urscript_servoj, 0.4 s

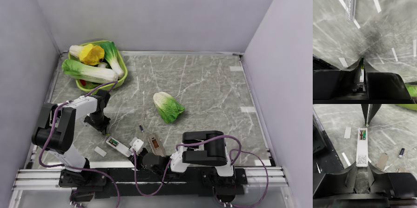R joints 84 115 33 59 26 11, 104 108 18, 51 79 -34, 84 -55 -1, 35. L joints -14 94 48 -47 -10 -69, 221 252 19, -1 19 -98, 82 -56 -11, 9. Camera -191 19 969, 51 -3 -86, -1 -100 3
servoj([1.4691, 2.0120, 0.5720, 1.0329, 0.4516, 0.1999]) # right
rq_move(153) # right
servoj([-0.2502, 1.6461, 0.8295, -0.8186, -0.1831, -1.2112]) # left
rq_move(228) # left

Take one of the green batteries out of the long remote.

servoj([1.4663, 2.0127, 0.5721, 1.0246, 0.4495, 0.2017]) # right
rq_move(188) # right
servoj([-0.2556, 1.6233, 0.8407, -0.7219, -0.2084, -1.2159]) # left
rq_move(255) # left
